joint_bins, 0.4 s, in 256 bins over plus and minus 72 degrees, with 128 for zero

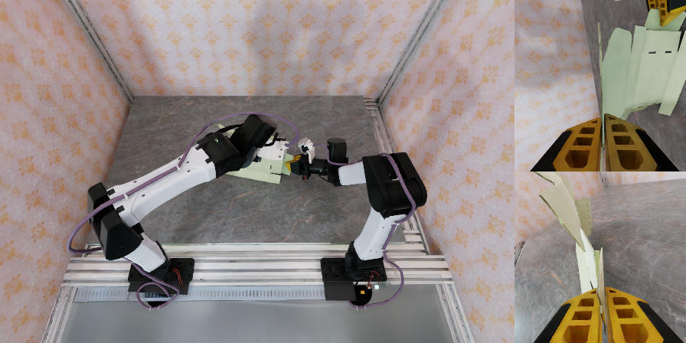R joints 8 107 41 28 -57 -12, 361 -116 71, 32 89 -34, 83 -43 -35, 1. L joints -49 94 89 -40 -29 63, 334 4 270, 76 -19 -62, -60 14 -79, 1. Camera -111 2 851, 49 0 -87, 0 -100 0

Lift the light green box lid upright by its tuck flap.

129 128 126 133 129 126 0 126 125 123 131 126 127 0
